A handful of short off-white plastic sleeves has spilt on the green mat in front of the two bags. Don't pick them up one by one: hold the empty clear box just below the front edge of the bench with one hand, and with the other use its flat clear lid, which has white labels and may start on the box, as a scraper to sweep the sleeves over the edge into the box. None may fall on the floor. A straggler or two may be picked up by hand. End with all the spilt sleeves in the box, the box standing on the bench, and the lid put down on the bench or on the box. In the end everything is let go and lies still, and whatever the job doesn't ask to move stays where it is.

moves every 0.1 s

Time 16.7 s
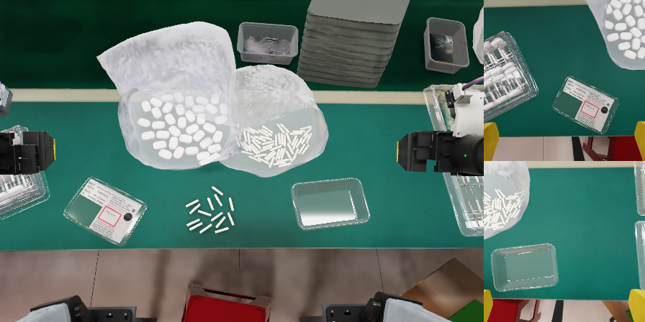C566 R586640318499587549600501500093 L410639315497588547600502502093

R498504499500497499500 L501510500501502499500
R496509497499493497500 L502521501501504498500
R494514495499489495495 L504532501503507498500
R492514494501486493495 L505532503508510497500
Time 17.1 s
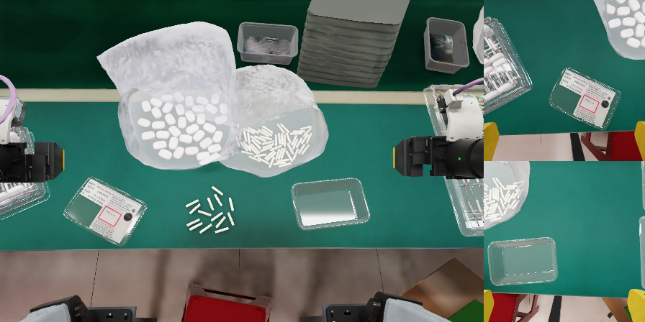C566 R585645317498590544600500505090 L411650314501591542600499499093

R490511494503483492500 L505530506511511497500
R493504496504486494500 L504515509512510498500
R494504497504486493500 L505515512512510498500
R493508497504485493500 L506519512512511498500
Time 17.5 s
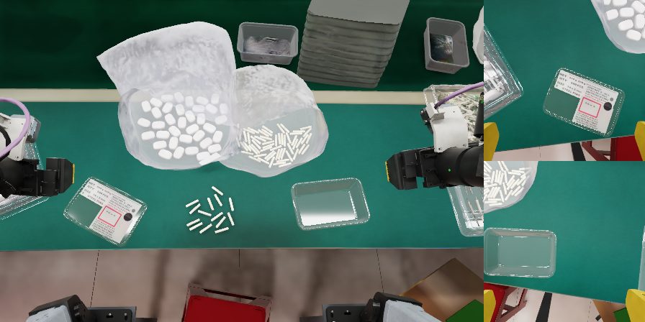C566 R583649315497590543598495518089 L412661314507589545600497492093

R491512495503483492500 L506529509511512497500
R493507496503486493500 L505518508511510497500
R493506497504486493493 L505517511512511497500
R493508497504485493493 L506519512513512497500
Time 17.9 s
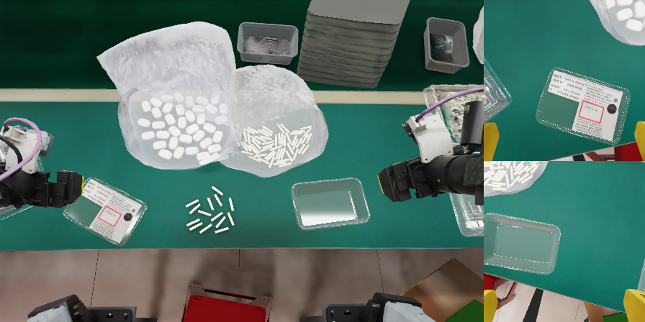C566 R581654313495590542595491531084 L412673314513588547599493485093

R492512495503483492500 L507528510512513497500
R494507497503486493500 L506519509511510498500
R494507497503486493500 L506518511511511498500
R494509497503485493500 L505521512512511497500
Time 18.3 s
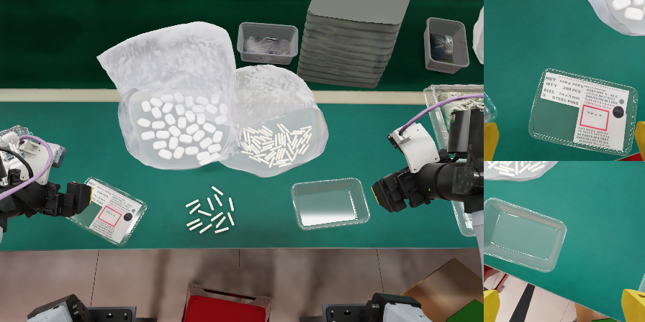C566 R578658312493591541589487544083 L414683314519585549597492476093

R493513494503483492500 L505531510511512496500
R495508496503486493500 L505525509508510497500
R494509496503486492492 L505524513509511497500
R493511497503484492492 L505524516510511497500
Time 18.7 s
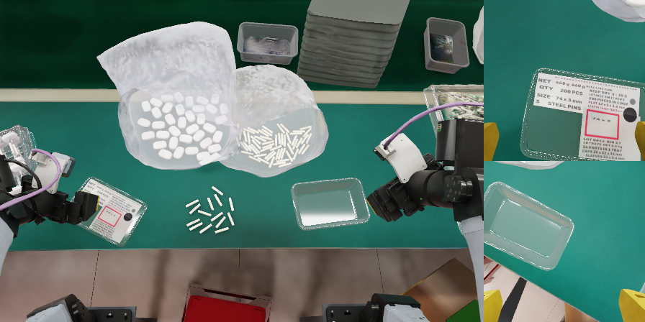C566 R576663310492592539581483556077 L414694315525583550594490469093

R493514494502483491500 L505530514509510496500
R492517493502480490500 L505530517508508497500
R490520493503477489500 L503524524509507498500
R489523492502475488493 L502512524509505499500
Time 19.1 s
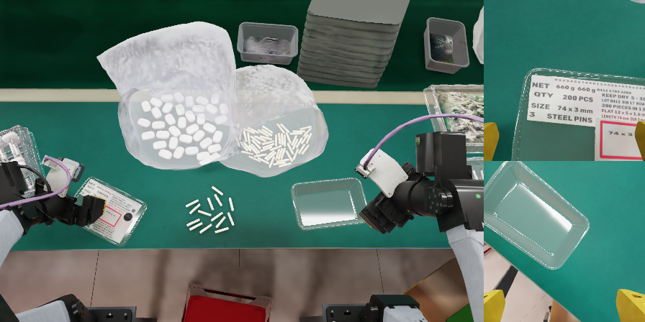C566 R572671307491593536567479571074 L414706318530581550593488464093

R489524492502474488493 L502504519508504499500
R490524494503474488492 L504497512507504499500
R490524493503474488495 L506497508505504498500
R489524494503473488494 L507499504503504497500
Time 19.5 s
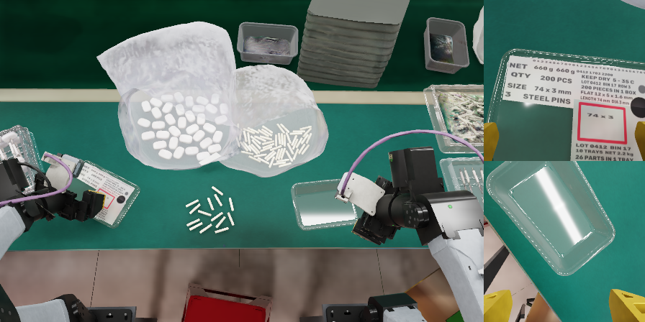C566 R568680303491594532544475586064 L413707321528579554593491464093

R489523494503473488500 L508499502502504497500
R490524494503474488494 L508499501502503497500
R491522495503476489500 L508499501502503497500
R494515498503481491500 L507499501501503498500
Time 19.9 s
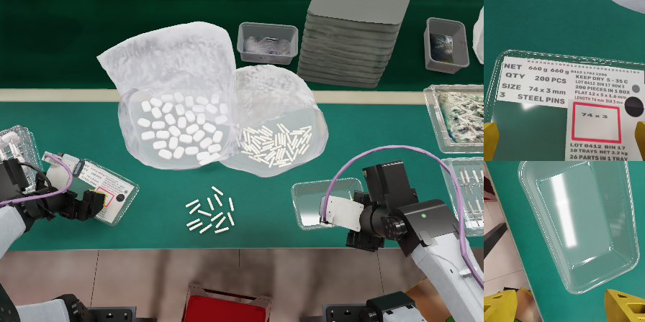C566 R564689300493596529518473595058 L414706321530578554592491462093

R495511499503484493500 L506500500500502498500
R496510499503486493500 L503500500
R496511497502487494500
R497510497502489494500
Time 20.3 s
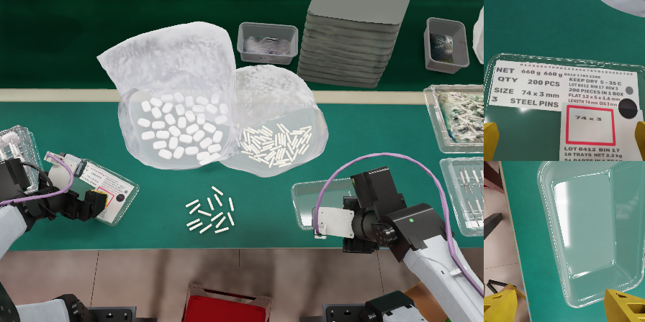C566 R562693299493596529504472596058 L415706321532578554591489461093

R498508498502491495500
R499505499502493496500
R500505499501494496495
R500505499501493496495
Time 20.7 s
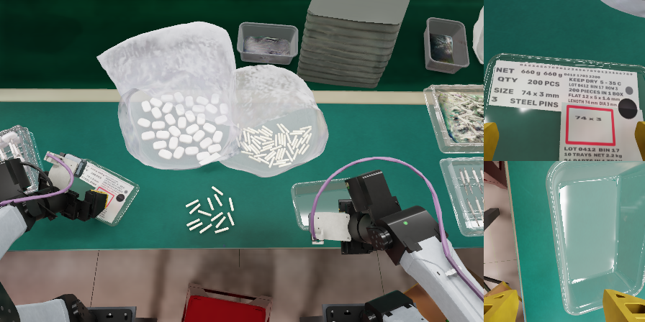C566 R561695299494595529497470596055 L415706321532578554591489461093

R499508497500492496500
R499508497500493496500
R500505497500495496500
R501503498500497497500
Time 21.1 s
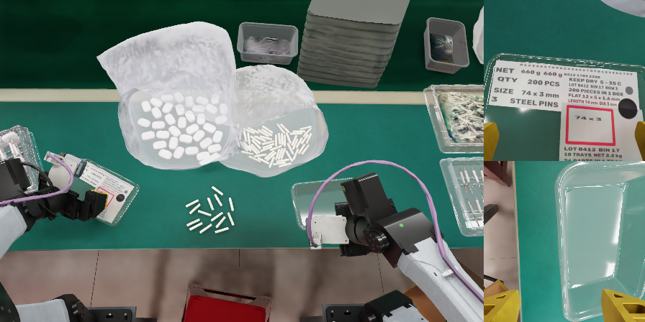C566 R560696298494595529491470595054 L415706321532578554591489461093

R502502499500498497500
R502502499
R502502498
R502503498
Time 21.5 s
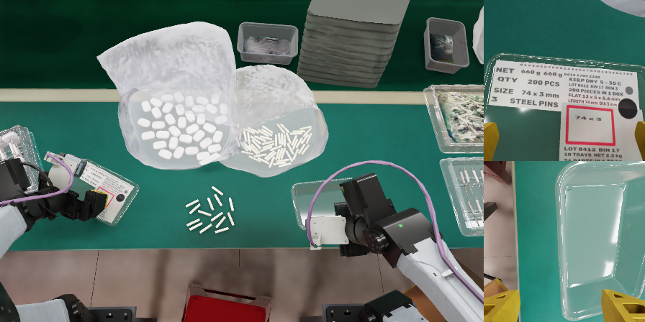C566 R561696298495595530490470595054 L415706321532578554591489461093

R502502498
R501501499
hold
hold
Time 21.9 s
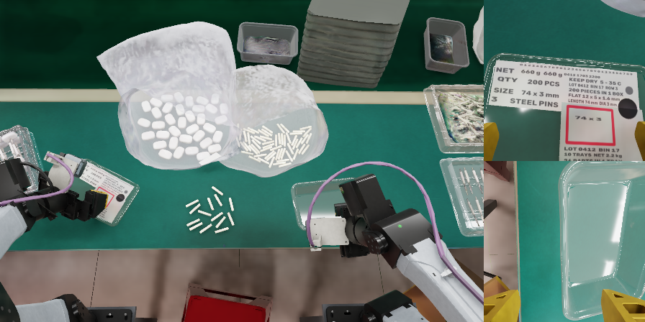C566 R561697298496595529489470595054 L415706321532578554591489461093

L500500501500504501500
L501500502500508501500
L502500505500516501500
L503499506500522501500
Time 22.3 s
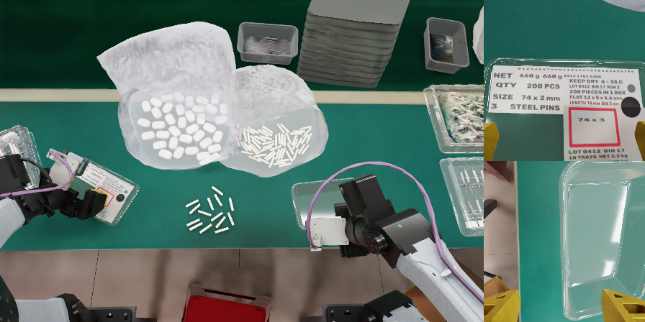C566 R561697298496595529489470595054 L415707323535579550588491453093

L505499505500527501500
L507499502499529500500
L508500499499529500500
L509500496498530499500
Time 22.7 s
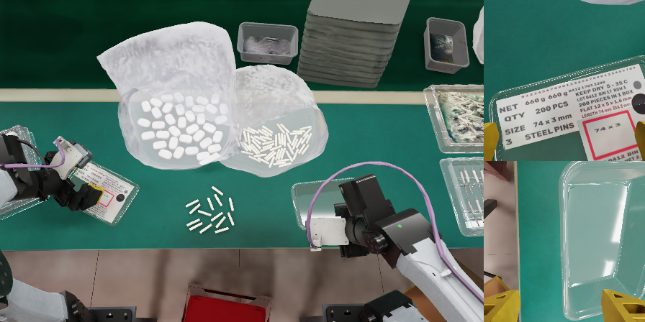C566 R561697298496595529489470595054 L414707328545580540572494431093

L510500494497530499500
L511500494497531499500
L511500493496530498500
L513501491495531498500
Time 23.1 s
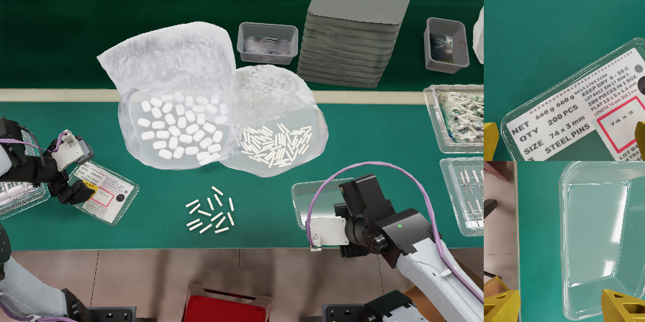C566 R561697298496595529489470595053 L413707331551582527550496414093

L514501490494531498500
L514501489494531499500
L512501487493531500500
L510502486492531500500
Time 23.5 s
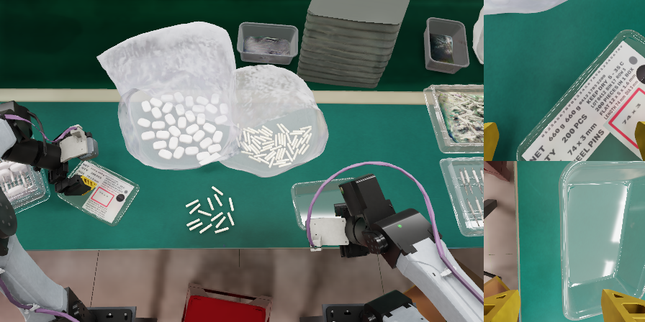C566 R561697298496596529489470595053 L415707334556582512523498403093

L508502484491526500500
L507502481491522500500
L506501478491514500500
L505500479491509500500
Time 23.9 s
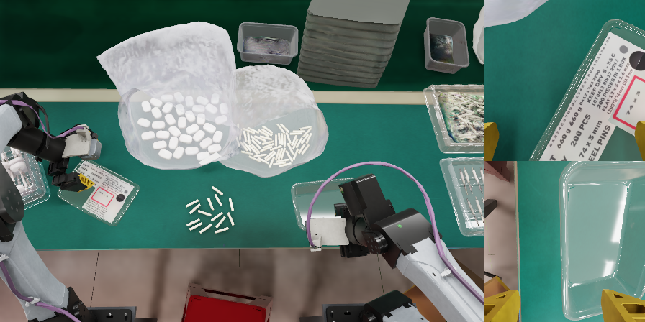C566 R561697298496596529489470595053 L415708335556583501504498400093

L504500481491505499500
L504501483492503499500
L504501485492502499500
L504502485492502500500
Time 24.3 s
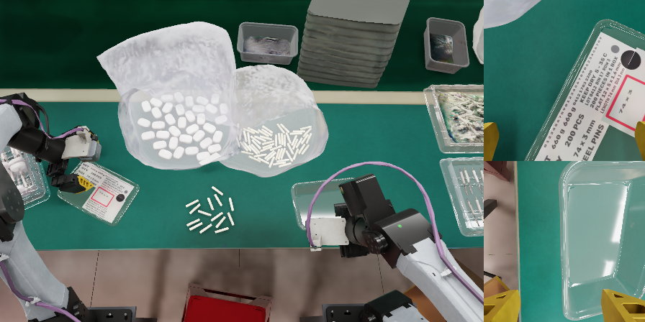C566 R561697298496596529489470595053 L416707333556583498502496400093

L504502486492501500500
L503501490494501500500
L502500493496500499500
L501500496
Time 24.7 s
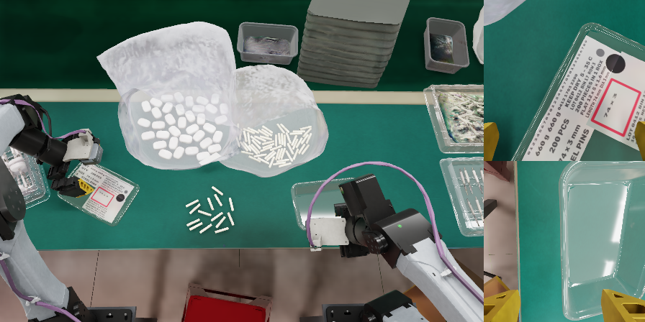C566 R561697298496596529489470595053 L417707330556582492501490400093

hold
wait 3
R500505502 L499505499
R500509503 L499510498
R500518506 L499518498
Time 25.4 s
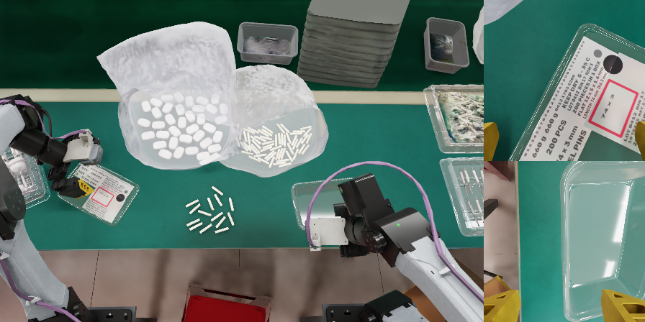C566 R561698298496596528489471595053 L417708330557582491501489401093

R500525510 L499525498
R500529512501499501495 L498524501
R500528515503499501495 L497519504504500501500
R499521516504500502495 L497512506505500501500
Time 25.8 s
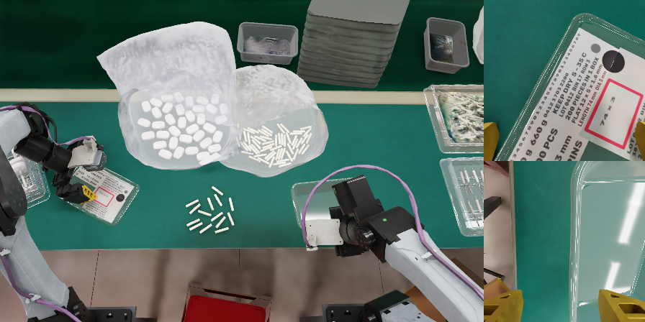C566 R561707299498597525488475596049 L418713328557581489500486401093

R498515515505500502495 L497508506505500501500
R498508513505500503495 L497507506505500501500
R499504509504500502495 L497507506504499501500
R500503505502500502495 L497507505504499501500
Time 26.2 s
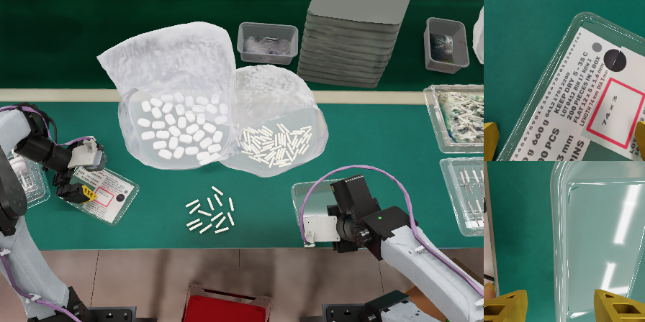C566 R561709302497596528488471595042 L417713328557581489500487401093

R500503502501500502495 L497507505504499501500
R500503501501500502495 L497506505503499502500
R500503501501500502495 L496506505503500503500
R499503501500500502495 L496506505503500503500
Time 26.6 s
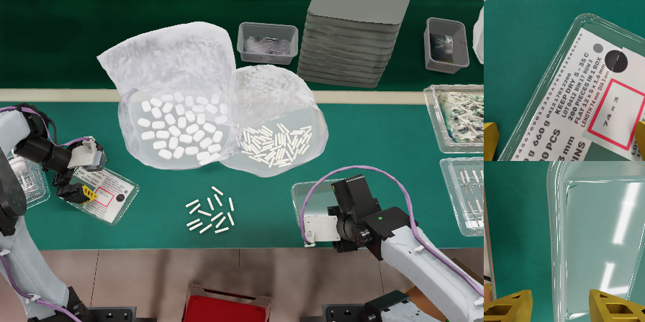C566 R561709302497596529488471595035 L418713328558581490500488401093

R499501501500500501495 L496506504503500503500
R499501500500500501495 L496506504503500503500
R499501500500500500495 L496506504503500503500
R500501499500500500495 L496506504502500503500
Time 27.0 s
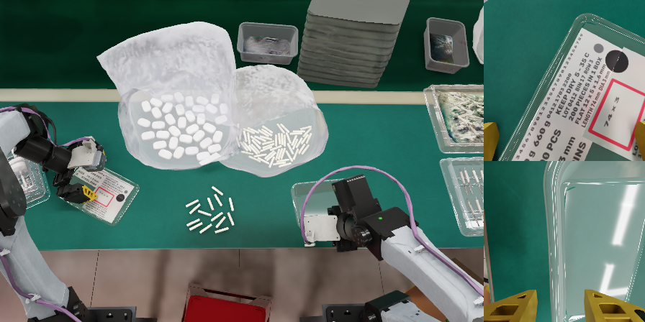C566 R561709303496595529488470595028 L418713328559580491500488401093

R500500499500500500495 L496506504502500503500
R500500499500500500495 L496506504502500503500
R500500499500500500495 L496506504502500503500
R500500499500500500495 L496506504502500503500
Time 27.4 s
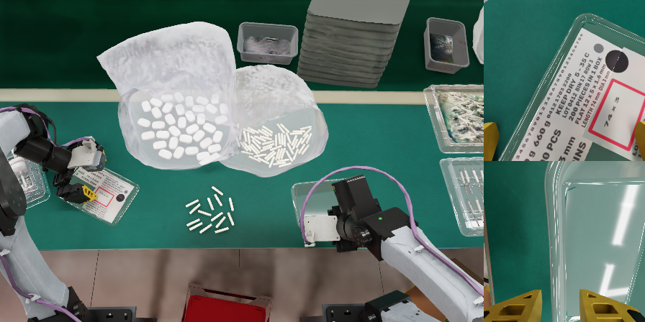C566 R561710303496596529488470595021 L418713328559580491500488401093

R500500500500500500495 L496506504502500503500
R500499500500500500495 L496506504502500503500
R500499500500500500495 L496506504502500503500
R500499500500500500495 L496506504502500503500
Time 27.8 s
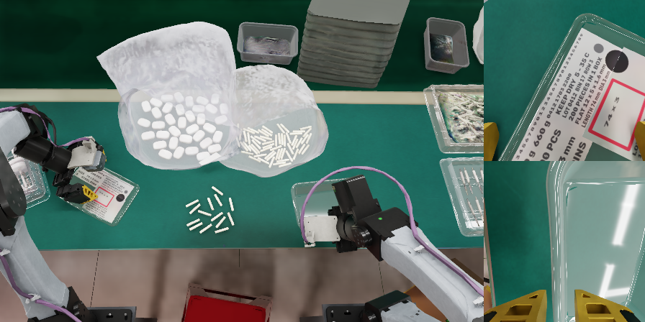C566 R561710303496596529488470595014 L418713328559580491500488401093

R500499500500500500495 L496506504502500503500
R500499500500500500495 L496506504502500503500
R500499500500500500495 L496506504502500503500
R500499500500500500495 L496506504502500503500
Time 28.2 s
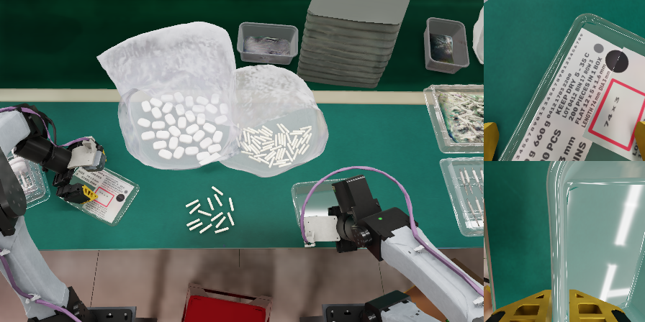C566 R561710303496596529488470595007 L418713328559580491500488401093

R500499500500500500495 L496506504502500503500
R500499500500500500495 L496506504502500503500
R500499500500500500495 L496506504502500503500
R500493498500500500508 L495506501502500503500
R500487496 L493506499502500503500
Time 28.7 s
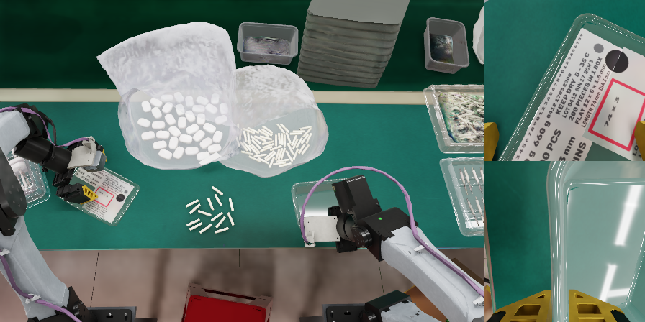C566 R561710302496596529488470595007 L418713328559580491500489401093

R494476492 L490506493502498503500
R488467487 L487505487501497503500
R476469483502502501500 L487505482500497504500
R470478479502504500500 L485504478497496504500
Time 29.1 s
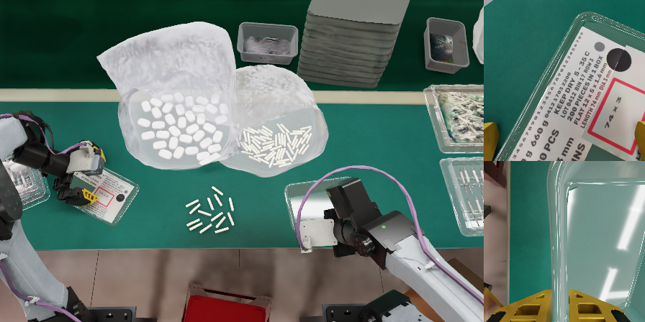C566 R554702298491595531484468593007 L417714327561579498502496400093

R469487476501507498500 L484503475495495505500
R483491486501510497500 L486502478494496506500
R484490491504512498500 L486502476492496506500
R480490492505512498500 L485501473491495506500
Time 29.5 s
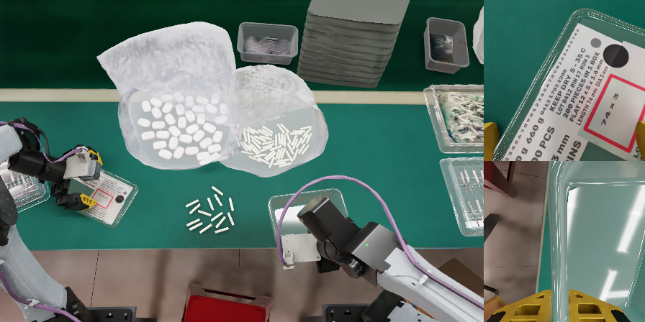C566 R545700291491595530484469594007 L416715325561579502505499400093

R470490487505509498500 L485501469491494506500
R476490492505510498500 L486501471491495506500
R477490494506512498500 L488501471490496506500
R475490493507512498500 L489502471490496505500
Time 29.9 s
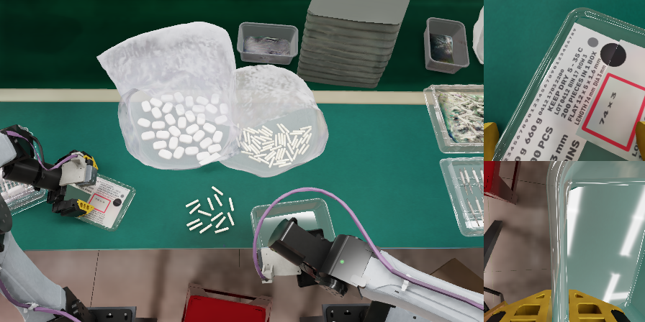C566 R535699284492595531485468594007 L415715322561579505509499400093

R468490489507510498500 L489502468490495505500
R476490494507509499500 L489502469490495505500
R477493493507510499500 L490502468489496505500
R476496490508510499500 L491502468489496505500
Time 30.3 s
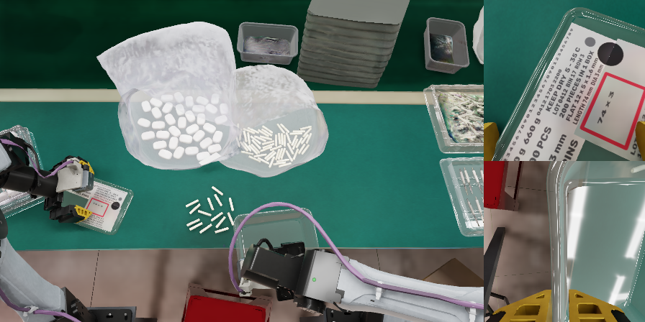C566 R525698278492594533488466593007 L413715319560579508513500401093

R469498484508508499500 L492502465489495504500
R477497490507508499500 L492502467488496504500
R477498491508509500500 L493502467488496504500
R476499490509509500500 L494502466488496504500
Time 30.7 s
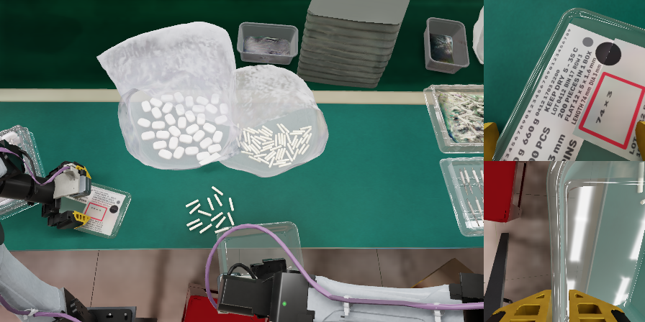C566 R516699271493593535490465593007 L413714315560579511517501401093

R470502484509507499500 L495502462488495504500
R476501488508506499500 L495502465488496504500
R477501490509507500500 L497503466488496503500
R476502488509507500500 L497503465487496503500
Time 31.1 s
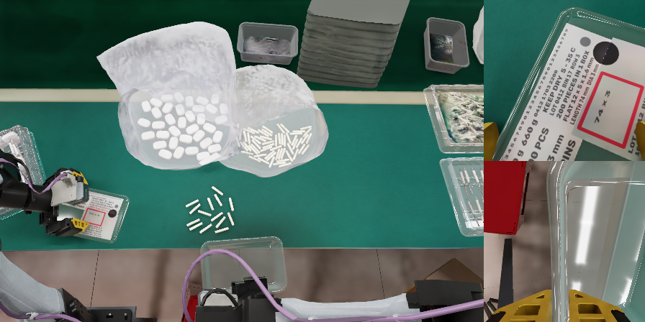C566 R507701263494593537492463592007 L412714312559579514521502402093

R470504483510506499500 L498503462487495503500
R476503489509506499500 L498502465487496503500
R479510494509506499500 L500503464487496503500
R481517498510506499500 L501503462487496502500
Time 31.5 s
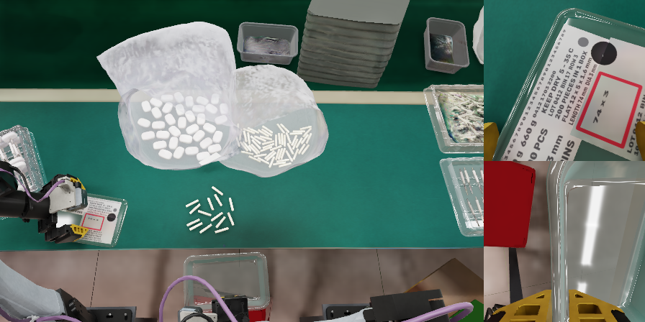C566 R499705256495592539495461592007 L412714308558580517525502403093

R480523498511505499500 L501503460487495502500
R480530499510504500500 L501503461487495502500
R500500500500500500500 L500500500500500500500
R500500500500500500500 L500500500
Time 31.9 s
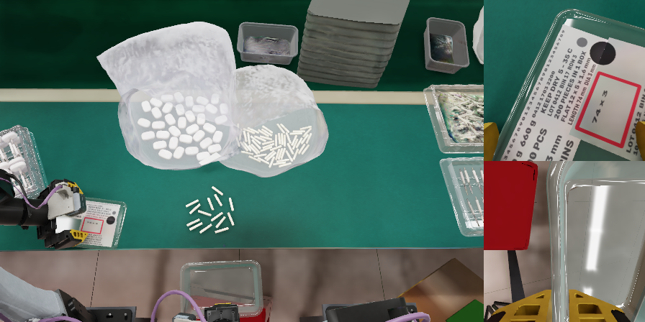C566 R496712254499591541494459591007 L412714306558579520528503404093

R501495500
R502498501
R502499502
R502499503
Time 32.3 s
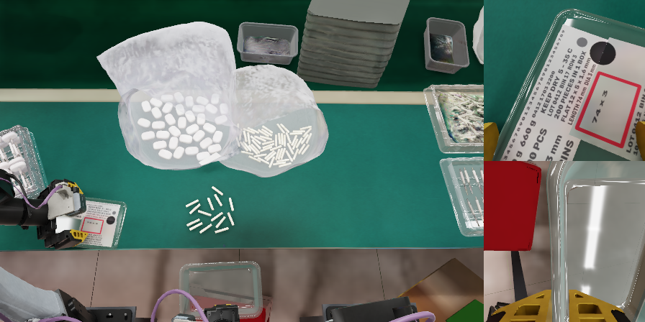C566 R496712253499592540494460592007 L412714306558579519528503404093

R502499503
R502499503
R502499503
R502499504
R502498504
R502499504
R502499503
R502499503
R502499502
R502499502
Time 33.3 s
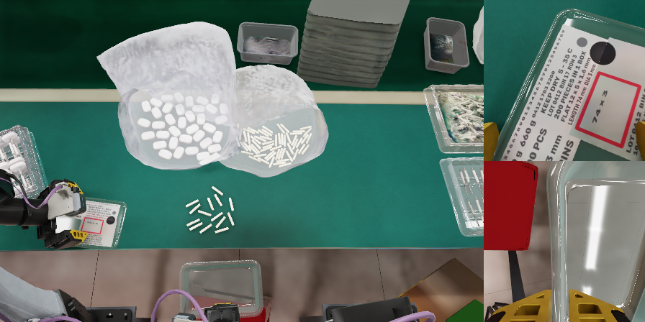C566 R496711254499591541494459591007 L412714306558579519528503404093

R501500501
hold
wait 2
R496508500501501501500 L499499501497502503495
R492516501503501501500 L499498502496504505495
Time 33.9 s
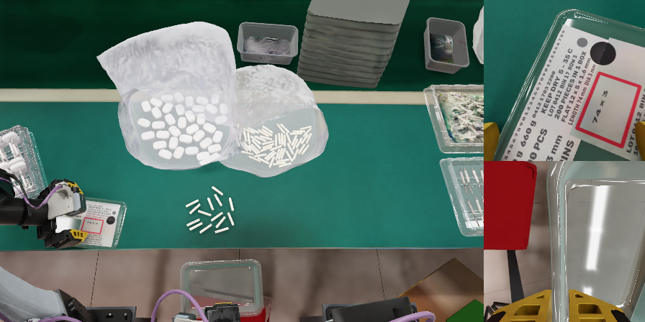C566 R497711254499591542494458590007 L412714306557580519528503404091

R485529502505502502500 L497496503494506509495
R478540502506503503500 L495495504492508511500
R473541501506504506500 L493493504491507512500
R469540500505504509500 L488491505490507514500
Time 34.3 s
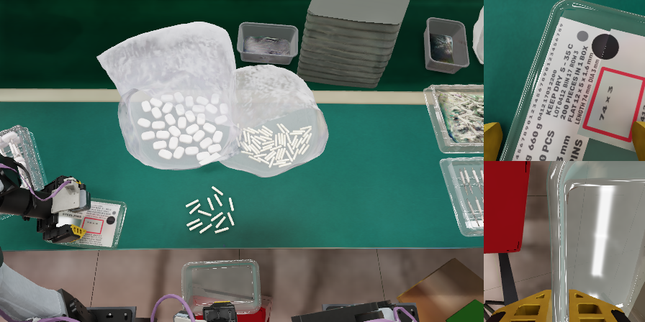C566 R496723256505588548492452588007 L411715308550586510519500402088

R466539501505504511500 L485489504489508515500
R470532500504503511500 L489489500489506511500
R476530503503503509500 L492490496489505509505
R480528506501502509500 L494490493489504507505
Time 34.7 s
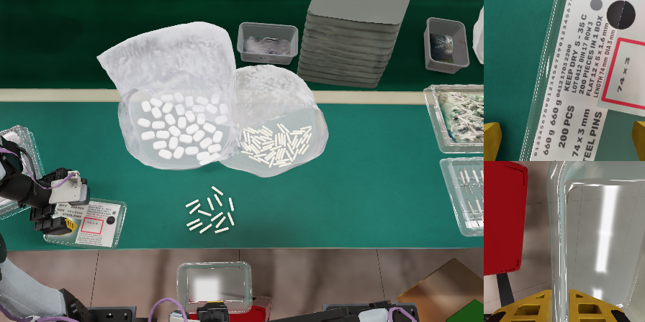C566 R492733257503586551495449586007 L406714310538593501512496401090

R482521505501502508500 L496489494491503505500
R485515511500501507500 L499489495493501503500
R488510517500501505500 L501489494494500501500
R491508517500501504500 L503490495495499499500
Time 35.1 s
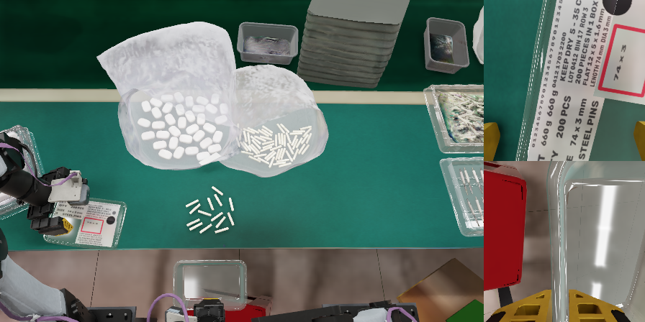C566 R489736260500586551499449586007 L405714309534594496509493401092

R494507516501500503500 L503489497496499499500
R496507513 L503489498497499498500
R497507512 L503491497497499499500
R497506513 L504494496497499499500
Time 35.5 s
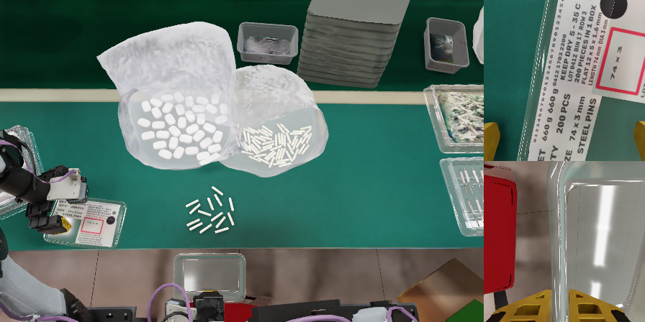C566 R488736263500586551499449586007 L405712309534594494510490401092

R496504511 L504496496
R496504510 L501496499
R496504510 L500497501
R496503510 L499498502
